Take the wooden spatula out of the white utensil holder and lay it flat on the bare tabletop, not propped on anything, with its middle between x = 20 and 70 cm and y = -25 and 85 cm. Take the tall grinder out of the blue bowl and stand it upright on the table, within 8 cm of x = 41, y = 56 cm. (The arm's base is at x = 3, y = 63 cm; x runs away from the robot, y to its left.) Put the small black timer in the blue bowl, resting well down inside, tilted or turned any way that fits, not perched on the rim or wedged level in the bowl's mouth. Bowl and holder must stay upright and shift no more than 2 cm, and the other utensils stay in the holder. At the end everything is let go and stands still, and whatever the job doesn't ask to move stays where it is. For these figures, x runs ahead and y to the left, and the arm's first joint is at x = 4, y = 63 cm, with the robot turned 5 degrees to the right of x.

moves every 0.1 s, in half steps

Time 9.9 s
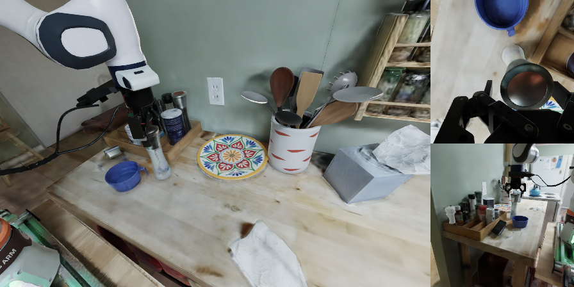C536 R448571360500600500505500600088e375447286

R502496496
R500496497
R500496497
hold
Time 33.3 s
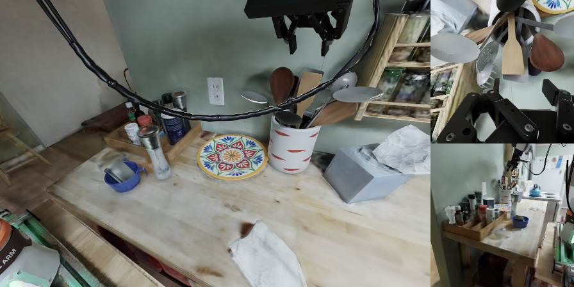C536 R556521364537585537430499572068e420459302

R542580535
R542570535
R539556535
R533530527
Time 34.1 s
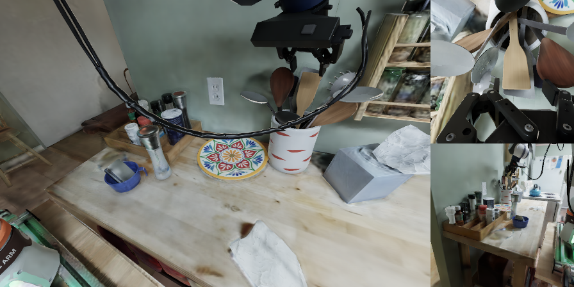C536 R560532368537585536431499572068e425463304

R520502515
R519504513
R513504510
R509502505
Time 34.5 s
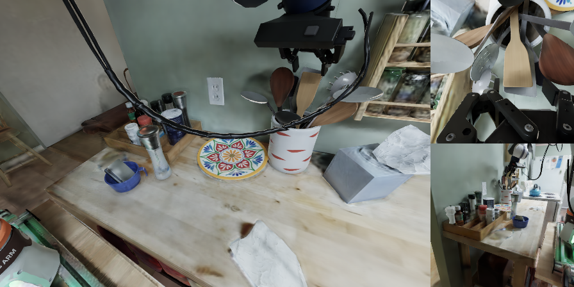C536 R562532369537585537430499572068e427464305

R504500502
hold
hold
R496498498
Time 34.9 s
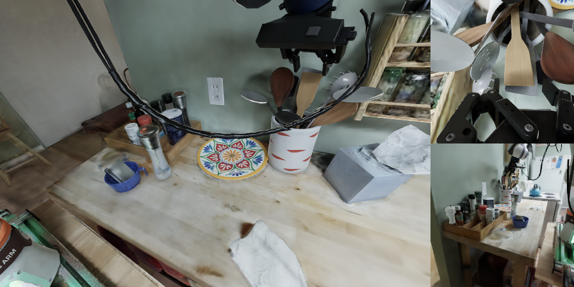C536 R563532370538585537430499572068e427465305

R496498498
R496500498
R496500498
R496500498
R496500498
R496500498
R496500498
R496500498
R496500498
R496500498
R496500498
R496500498
R498508501
R504516505
R508522506
R512528511
R516532513
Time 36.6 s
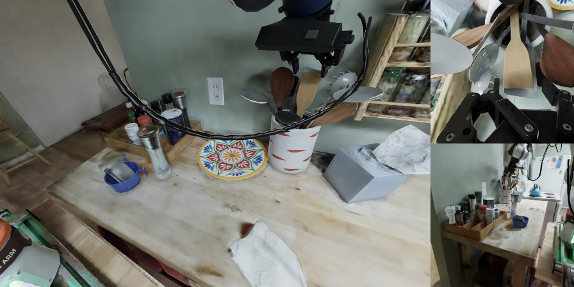C536 R562534370537585537430499572068e428465306

R520536515
R520532512
R520526512
R520520512
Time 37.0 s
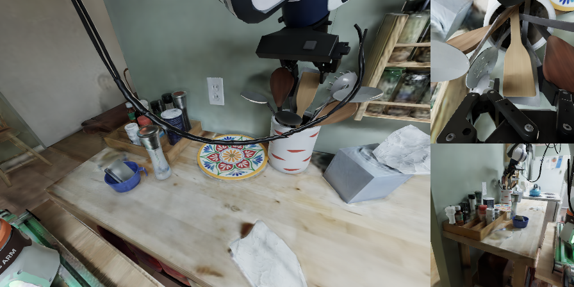C536 R563538371537585537430499572068e429466306

R520516512
R519510510
R519508510
R518506509502500499460
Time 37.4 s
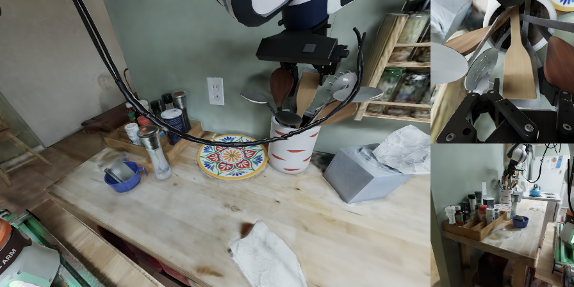C536 R563539371537585537430499572066e429467307

R518504509502500499460
R518506509502500499460
R516506507500500500460
R514504507500500500460
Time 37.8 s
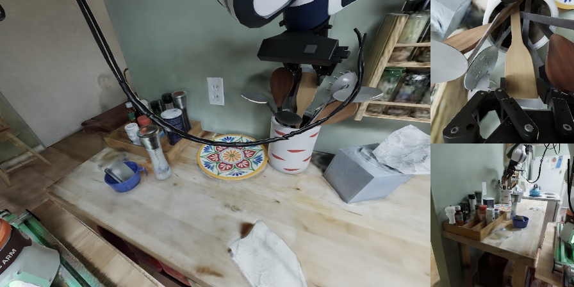C536 R564539372538585537430499572051e430467307

R511504504500500500460
R506502501500500500460
hold
R498500494
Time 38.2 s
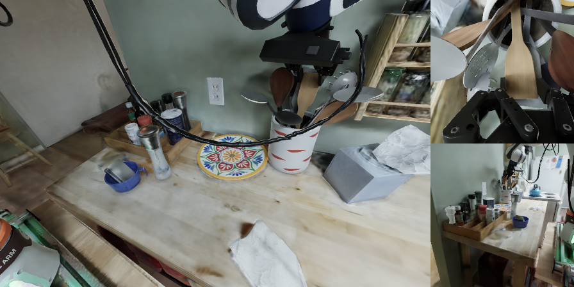C536 R566540373538585538430499572051e432469308

R498500494
R498500494
R498500494
R498500494
R498500494
R498500494
R498500494
R498500494
R498500494
R498500494
R498500494
R496500495
R496500495
R496500495
R496500495
R496500495
R497500497
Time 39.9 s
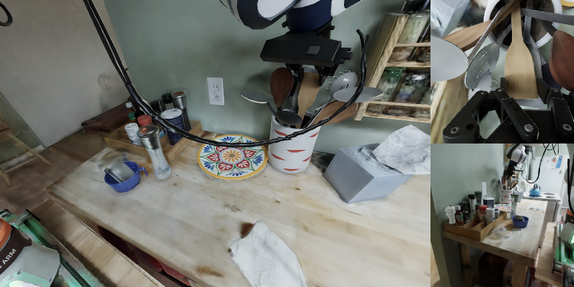C536 R566540372538585537431499572051e432469307

R496500498
R496500501
R496500501
R496500501
R496500501
R496500501
R496500501
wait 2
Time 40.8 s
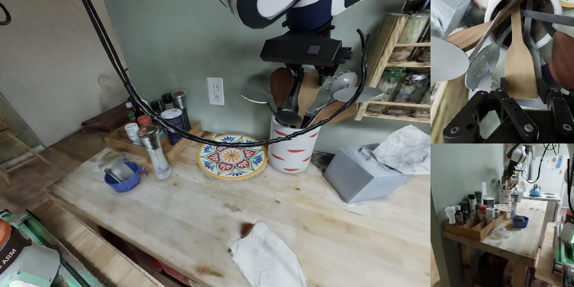C536 R566540372538585537430499572051e431468307

hold
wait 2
R504464507
R510426512
R514384517
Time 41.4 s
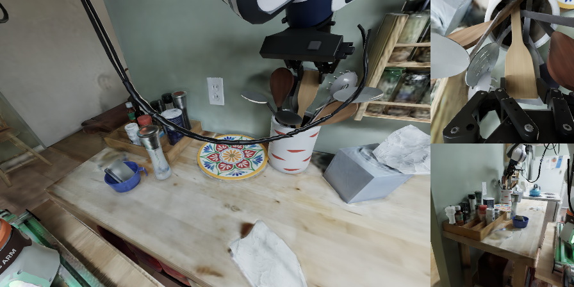C536 R565536372537585537429500571051e431468307

R522352521
R517334514505504496490
R512330508508506494490
R496328493511506488490
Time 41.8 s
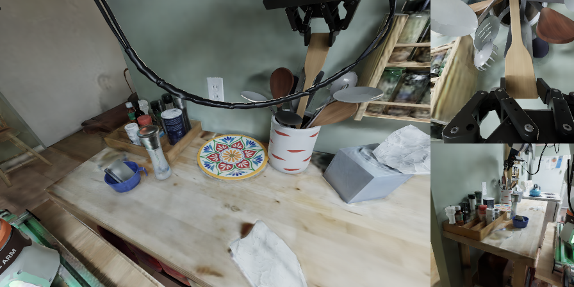C536 R565513372539584539429500570051e428465305

R483326480514506486490
R472324472519506485490
R462322466521504485490
R455324467523502487490
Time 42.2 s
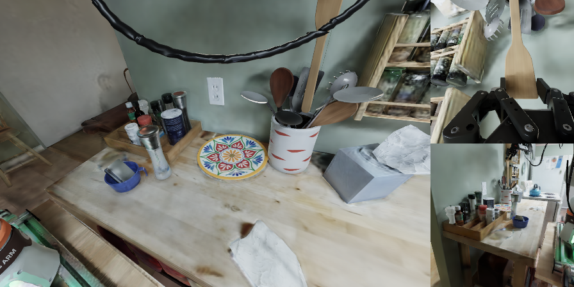C536 R562487367548577543431503572051e420459302

R452326470524500488490
R433362462515506506490
R415396453507512521490
R393456443495524548490
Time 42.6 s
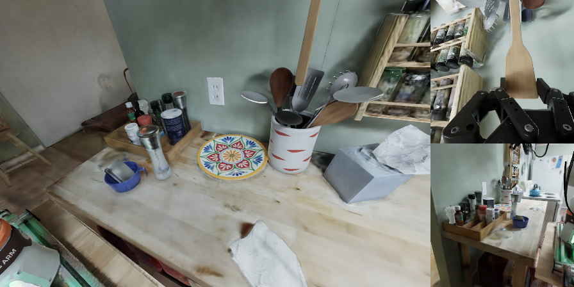C536 R550467359546577545433497574051e411454297

R383498433488536567490
R383546430480542576490
R390576432477544579490
R405606438476542572490
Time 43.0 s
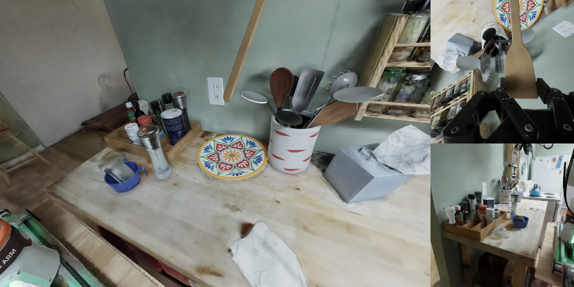C536 R528475347518594529451483585051e408452295

R416624445479538566490
R429642452480534558490
R433656457480532555490
R434664461482530551490
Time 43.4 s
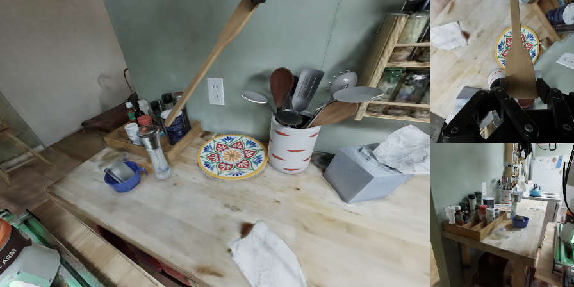C536 R514496338490598518470480593051e409453295

R434666464484528547490
R434666464484528544490
R434666464484526544490
R435666465483526542490
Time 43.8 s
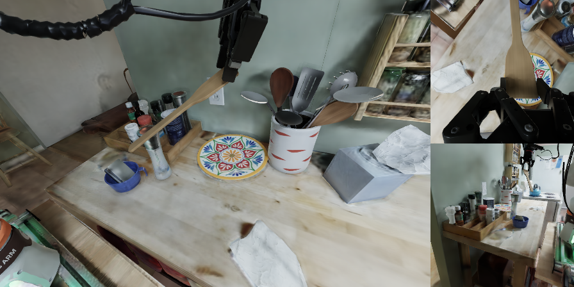C536 R502522331467593513486482597051e410453295

R438666466483526542490
R441666469483526542490
R446668469482528541490
R450670471482528541490
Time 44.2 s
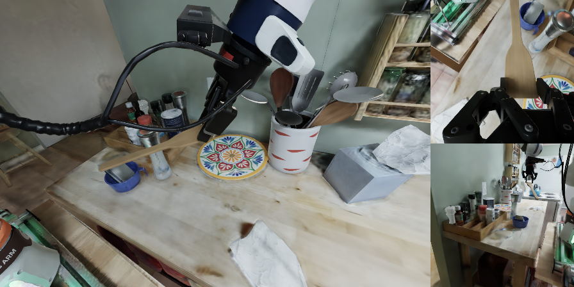C536 R489547324446583509500489599051e415455296

R453672474483528540490
R464674481486526537490
R471678487488526533490
R493680501491520520490
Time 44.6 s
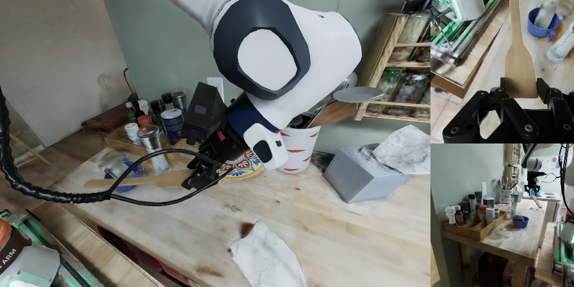C536 R479573317430571508509498600051e426462297

R509680511495516509490
R521650519497512503490
R525618524500510497490
R530570527502508496490
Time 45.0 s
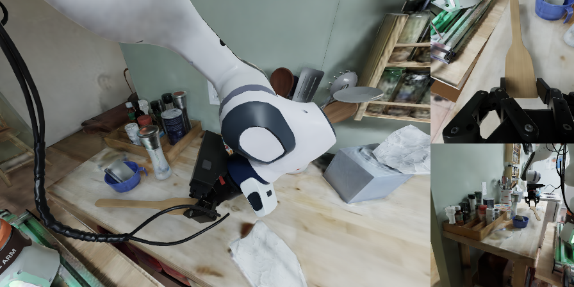C536 R476595315427568508513502599051e435470300

R531534529503506495490
R534512529503506495490
R536506528505506493490
R536506528505506493490
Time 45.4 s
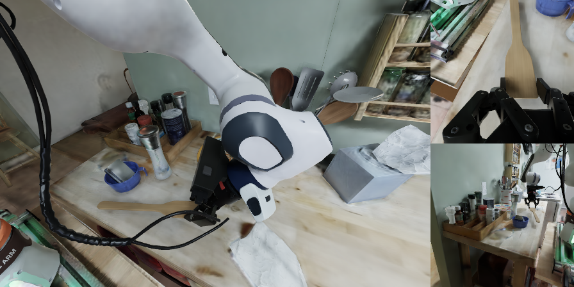C536 R476597316427568509514502599051e437471300

R536506528505504493490
R529506523503504495490
R520506515
R511508507
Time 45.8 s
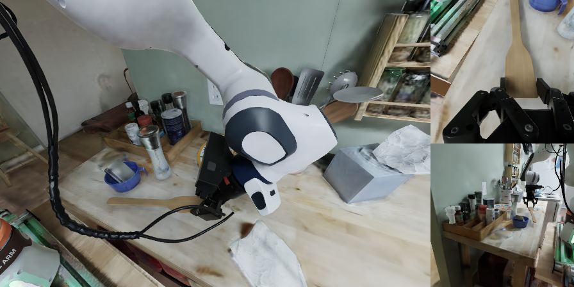C536 R480597319430570511515499599051e437472300

R504510502
R502508499
hold
hold
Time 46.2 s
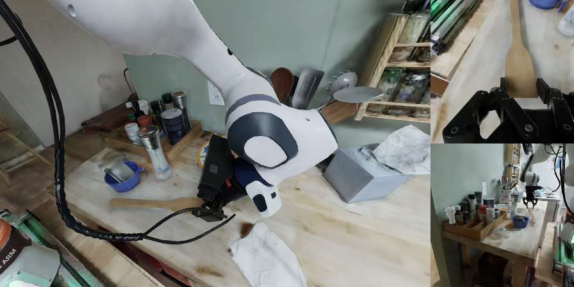C536 R480598319429570511515499599051e438473301

R500496500
R500494500
R498494501
R497496500
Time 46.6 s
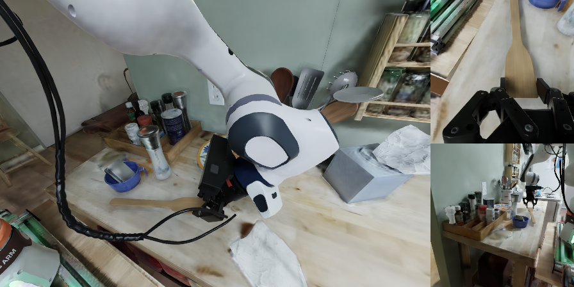C536 R481598319429570511516500599051e438473300

R496496501
R497496500
R496496498
R496496498
R496496498
R496496498
R496496498
R496496498
R496514498499500506490
R496534498500500510490
R496542498500500510490
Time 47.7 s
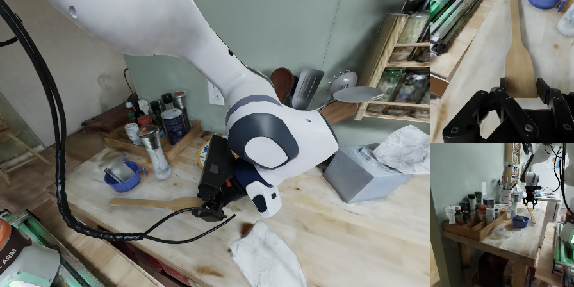C536 R480599319429569511516500599051e439473300

R499548498500498510490
R504544502502498509490
R509538505
R512530505
